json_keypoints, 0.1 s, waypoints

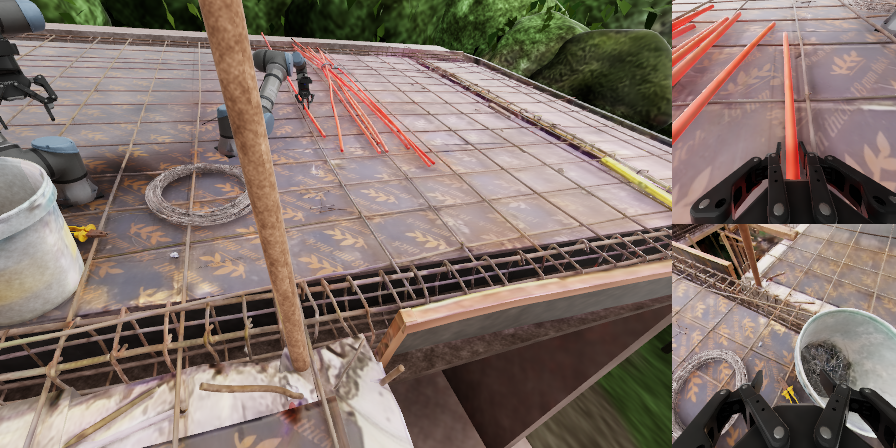R 371 -404 426, 49 2 -87, 0 -100 -2, 88. L -203 1045 37, 55 -30 -78, -48 -88 -1, 31. Camera 1401 -472 796, -49 61 -62, 72 68 10
{"right": {"points": [311.9, -406.3, 529.9, 370.9, -350.0, 426.8, 371.0, -457.6, 424.3]}, "left": {"points": [-268.8, 1080.4, 130.3, -214.9, 1022.5, 36.5, -190.4, 1067.4, 36.8]}}

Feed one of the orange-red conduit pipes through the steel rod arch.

{"left": {"points": [-268.7, 1080.8, 123.2, -214.6, 1022.6, 29.8, -190.6, 1067.1, 29.6]}}
